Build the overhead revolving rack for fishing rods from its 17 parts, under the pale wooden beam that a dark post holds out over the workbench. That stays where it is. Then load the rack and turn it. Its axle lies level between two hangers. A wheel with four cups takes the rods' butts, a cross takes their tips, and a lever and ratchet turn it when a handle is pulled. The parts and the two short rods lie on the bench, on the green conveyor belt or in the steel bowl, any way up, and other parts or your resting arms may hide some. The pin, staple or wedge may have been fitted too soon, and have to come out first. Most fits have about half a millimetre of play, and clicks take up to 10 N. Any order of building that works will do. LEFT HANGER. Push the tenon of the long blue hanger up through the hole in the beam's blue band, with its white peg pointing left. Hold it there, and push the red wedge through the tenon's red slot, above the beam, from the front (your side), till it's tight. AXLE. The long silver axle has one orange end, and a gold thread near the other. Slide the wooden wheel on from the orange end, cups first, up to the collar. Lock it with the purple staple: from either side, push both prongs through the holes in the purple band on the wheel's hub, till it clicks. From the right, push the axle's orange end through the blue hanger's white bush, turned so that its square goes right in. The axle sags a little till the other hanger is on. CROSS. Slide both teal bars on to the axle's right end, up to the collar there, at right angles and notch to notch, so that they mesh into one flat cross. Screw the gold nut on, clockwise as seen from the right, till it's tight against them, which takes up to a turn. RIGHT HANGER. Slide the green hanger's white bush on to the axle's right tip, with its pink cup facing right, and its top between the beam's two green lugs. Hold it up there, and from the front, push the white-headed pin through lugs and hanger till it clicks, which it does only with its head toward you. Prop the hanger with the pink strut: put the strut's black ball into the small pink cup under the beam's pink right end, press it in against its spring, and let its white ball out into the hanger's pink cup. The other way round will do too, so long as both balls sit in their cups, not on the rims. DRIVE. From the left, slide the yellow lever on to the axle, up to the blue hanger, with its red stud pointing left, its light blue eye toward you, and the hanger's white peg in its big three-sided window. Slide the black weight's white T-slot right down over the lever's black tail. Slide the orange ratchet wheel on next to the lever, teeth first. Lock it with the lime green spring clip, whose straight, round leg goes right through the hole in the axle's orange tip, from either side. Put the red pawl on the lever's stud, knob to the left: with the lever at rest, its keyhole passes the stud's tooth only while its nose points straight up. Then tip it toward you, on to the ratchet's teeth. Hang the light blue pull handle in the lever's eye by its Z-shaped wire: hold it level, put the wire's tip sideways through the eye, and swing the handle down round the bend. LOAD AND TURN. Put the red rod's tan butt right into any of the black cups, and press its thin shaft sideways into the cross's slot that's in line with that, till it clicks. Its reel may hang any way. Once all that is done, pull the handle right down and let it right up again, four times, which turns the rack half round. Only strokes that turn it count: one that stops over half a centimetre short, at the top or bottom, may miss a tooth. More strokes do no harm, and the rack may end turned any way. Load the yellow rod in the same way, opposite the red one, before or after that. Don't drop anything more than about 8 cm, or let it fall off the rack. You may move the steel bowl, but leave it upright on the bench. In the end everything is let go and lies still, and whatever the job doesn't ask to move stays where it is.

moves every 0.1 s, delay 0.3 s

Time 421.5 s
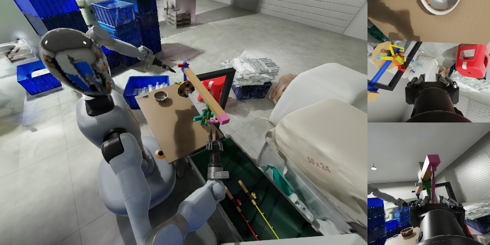C549 R541660372502463593596526508028e479646248 L483670535587548491487541590035e369584485

L385587480507494538500e527467479
L368570480508493538500e528467476
L370546479507493534500e526471476
L391523481506494526500e521478479
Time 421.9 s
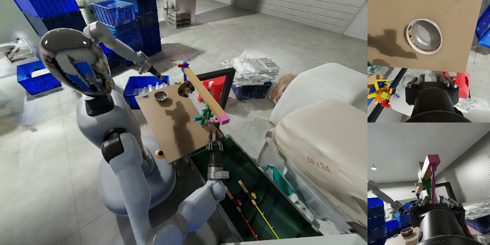C549 R541660372502463593596526508028e479646248 L457699532564577501469524592035e375575480

L432509486504496515500e513486486
L472503492501498506500e505495494
L494500497
hold
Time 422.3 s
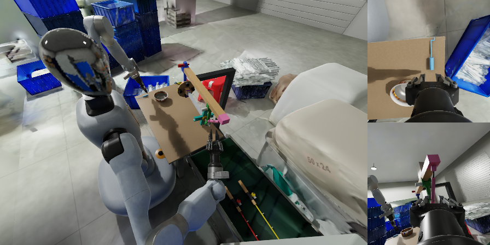C549 R541660372502463593596526508028e479646248 L411716525526596514457498590035e385565472

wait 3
L500506500501500501500
L501512500
L503514499501500500500
L502514499502499500500
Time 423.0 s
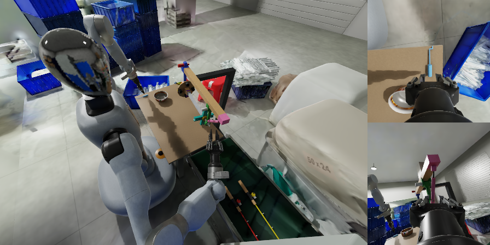C549 R541660372502463593596526508028e479646248 L406716524522596516456495590035e386564471

L503515499
L503514498501499501500
L502510500
L502507499
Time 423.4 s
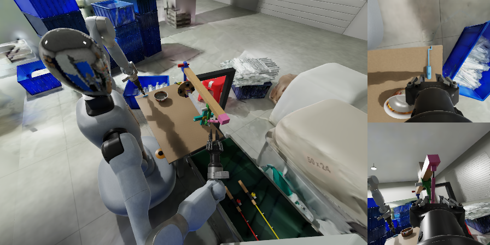C549 R541660372502463593596526508028e479646248 L407721525521596519455492589035e386566473

L501507499
L502507500
L502507501
L501507501
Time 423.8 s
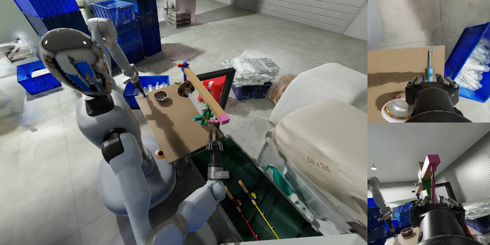C549 R541660372502463593596526508028e479646248 L407725525519596519455491589035e387569476

L501504501
L501502501
L501501501500500499464
L500501501500500499464
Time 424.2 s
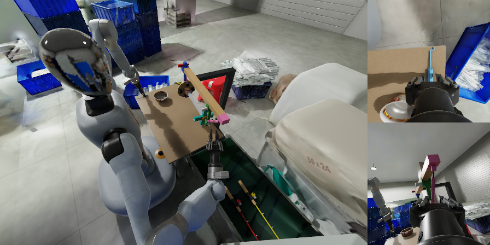C549 R541660372502463593596526508028e479646248 L408727525520596519455491589035e387570477

L500501501500500500476
L500501501500500500485
L500500500500500500485
L500500500500500500485
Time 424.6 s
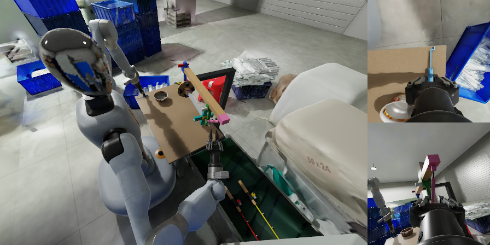C549 R541660372502463593596526508028e479646248 L408727525520596519455491589016e387570477

L500495500
L500489500
L500479500
L500472500
L500468501
L499468501
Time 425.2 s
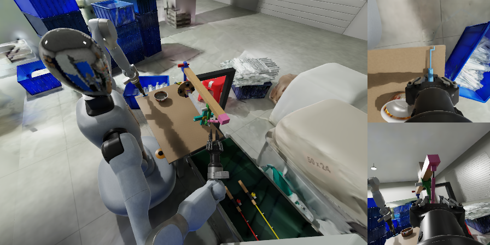C549 R541660372502463593596526508028e479646248 L408724525520596519455492589016e387569475

L499481501
L499494501
hold
hold
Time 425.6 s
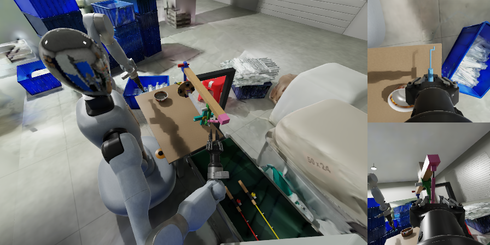C549 R541660372502463593596526508028e479646248 L408713525520596519455491589016e387562468

hold
R500503499497500499500e500495499
R500510496490499496500e500482496
R501519491479498491500e500464494
R504527482469497487500e499447493
R510532472462496484500e498435497
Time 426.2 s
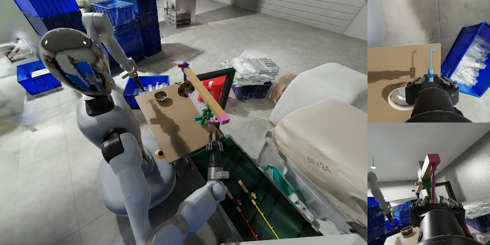C549 R541661372501466594597525507028e479643247 L408712525520596519455491589016e387561467

R518534460458497482500e496429502
R526530450456498481500e496425509
R531524442455498481500e495426516
R536511442459498481500e495433520
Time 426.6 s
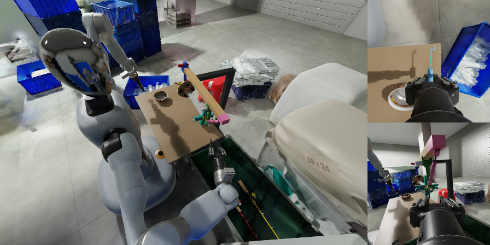C549 R543674363494513599600508505028e479623246 L408713525520596519455491589016e387561467

R535500448466499482500e495444522
R529494459474499486500e495458519
R518494475484499492500e497475513
R508497491493500497500e499490506
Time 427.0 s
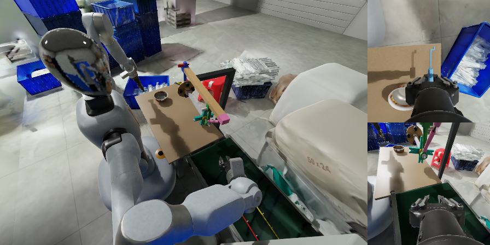C549 R556684340503568573598485510028e477596252 L408712525520596519455491589016e387561467

R502500497
hold
hold
hold
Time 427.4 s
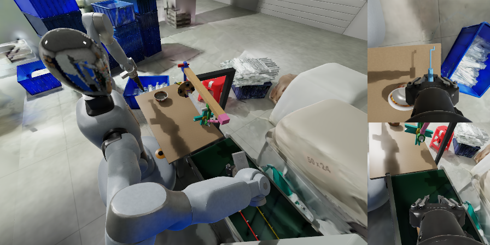C549 R562682331511581558596477514028e476586256 L408712525520596519455491589016e387561467

R501510488494500499500e501494504
R504532456479501498500e506480518
R506549418461500497500e514465536
R509547395451496496500e523460552
R512529396450492495500e527464561
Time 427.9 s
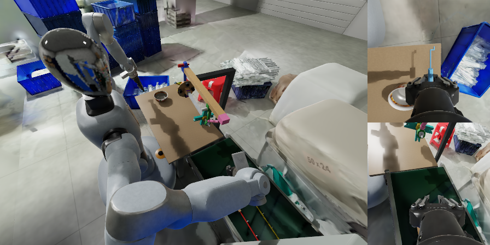C549 R563685326512585551596477516028e477583259 L408712525520596519455491589016e387561467

R513512414456490496500e526474558
R508502449472492498500e519486540
R502502481489496500500e509496518
R498502495
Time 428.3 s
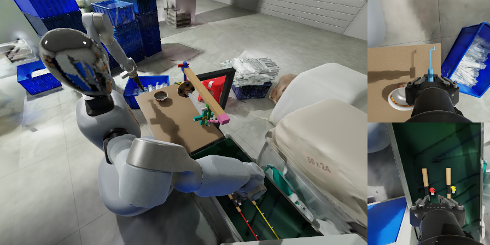C549 R570699287520597490592485536028e484570277 L408712525520596519455491589016e387561467

R499501499
hold
hold
R500508498
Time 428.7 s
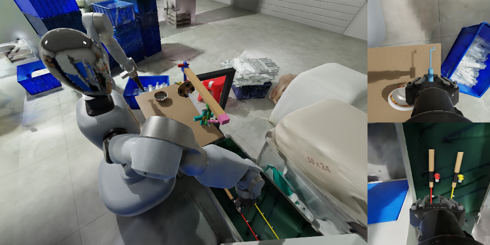C549 R571699278522594474590490543028e488567285 L408712525520596519455491589016e387561467

R500516497
R499521496
R500521497
R501515498
R501510499
R501507499
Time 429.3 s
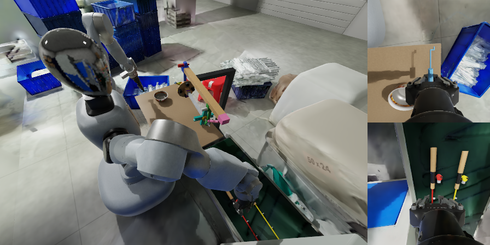C549 R571705277522594474590491543028e490569285 L408712525520596519455491589016e387561467

R501507499
R501506499
R501506500
R501504500
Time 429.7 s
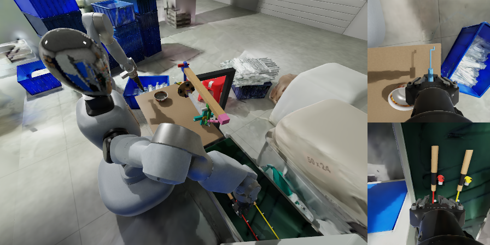C549 R571709276522594474590491543028e492571285 L408712525520596519455491589016e387561467

R501502500
R501501500501500500472
R501501500501500500472
R500501500500500500482
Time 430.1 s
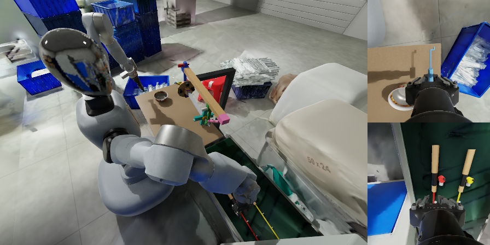C549 R571710276522594474590491543028e493572284 L408712525520596519455491589016e387561467

hold
hold
hold
R498495506
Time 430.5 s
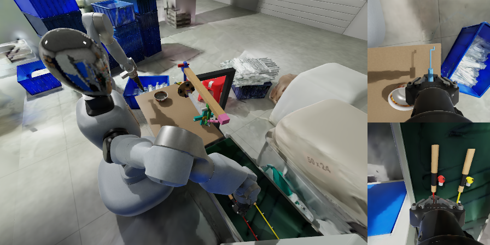C549 R572711276522594474590491543005e493573284 L408712525520596519455491589016e387561467

R495490511
R490491523
R486495531
R485499531
R485499531
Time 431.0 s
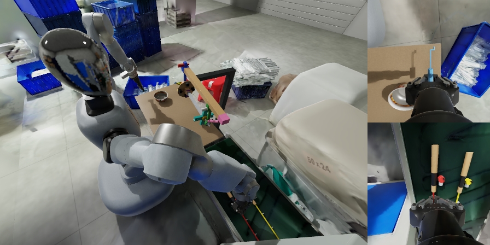C549 R570709278522594474590491543005e493571285 L408712525520596519455491589016e387561467

R484499533
R486499530
R485499531
R484500532
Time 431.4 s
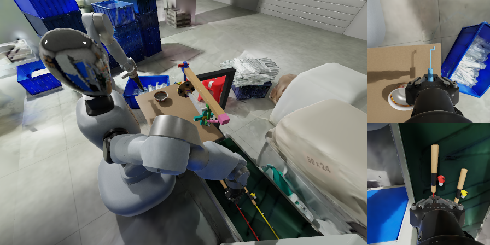C549 R565708290522594474590491542005e492568288 L408712525520596519455491589016e387561467

R485500531
R486500527
R488500525
R489500523
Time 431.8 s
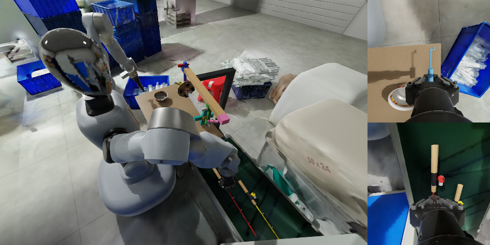C549 R559708302522594474590491542005e492567292 L408712525520596519455491589016e387561467

R491500518
R493500513e500494515
R495503509e502495517
R496505506
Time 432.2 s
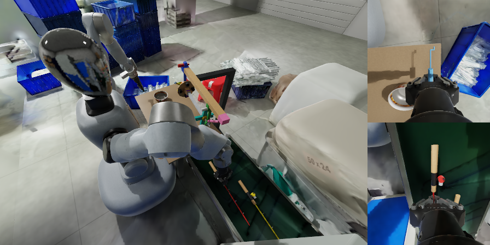C549 R555708311522594474590491543005e493566295 L408712525520596519455491589016e387561467

R495505503
R496504504
R497504504e502497513
R497504504e502496516
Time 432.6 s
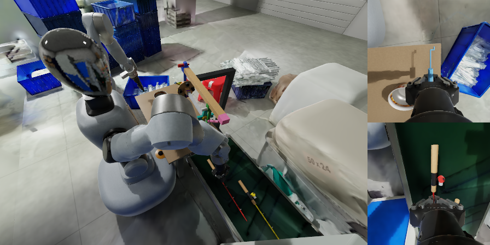C549 R553709315522594475590491543005e493565300 L408712525520596519455491589016e387561467

R498502501
R497502500500500501515
R498501500500500500515
R499500499500500500513
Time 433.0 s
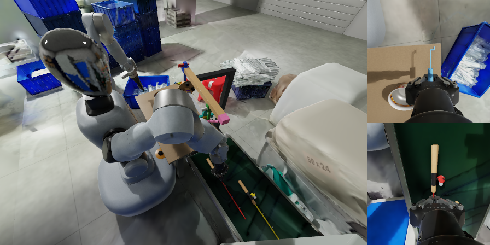C549 R553710317522594475590490543005e494564303 L408712525520596519455491589016e387561467

R498500499
hold
hold
hold
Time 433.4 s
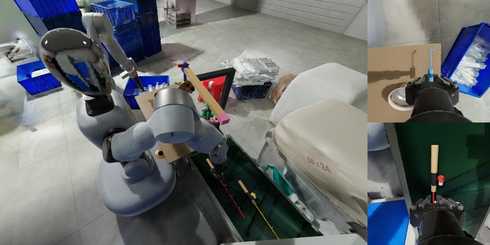C549 R553710317522594475590490543019e494564303 L408712525520596519455491589016e387561467

R500500500506500504500
R500500500513499507500
R505499497516500506500
R504498497516500506500
R504498497516500506500
R504498497516500506500
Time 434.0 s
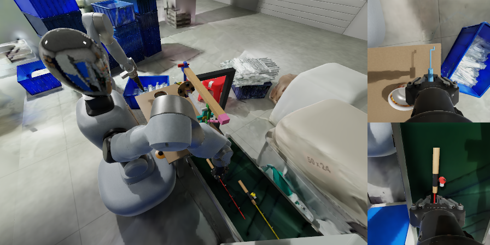C549 R551711318515598487589492544019e492565297 L408712525520596519455491589016e387561467

R504499497515499506500
R505499497515499506500
R505499497515500507500
R504500497516500507500
